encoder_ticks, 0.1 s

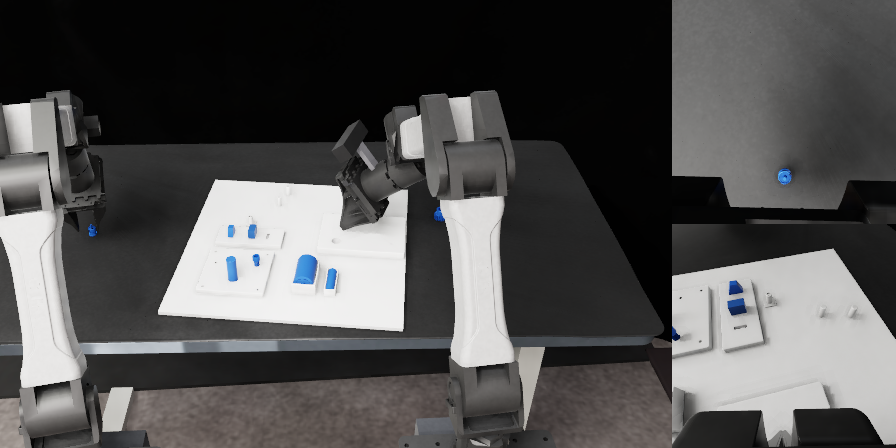R joints 5 123 87 -25 -45 -51, 466 -111 32, 27 73 -62, 93 -36 -2, 0. L joints 10 121 94 -33 -2 0, 476 341 44, 48 12 -87, 19 -98 -3, 30. Camera -542 -43 776, 81 -4 -59, -5 -100 0
2109,3445,3034,1763,1537,1468,0,2162,3430,3113,1677,2027,2048,30

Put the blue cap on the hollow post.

2117,3454,3039,1760,1557,1477,0,2170,3430,3140,1673,2048,2050,30
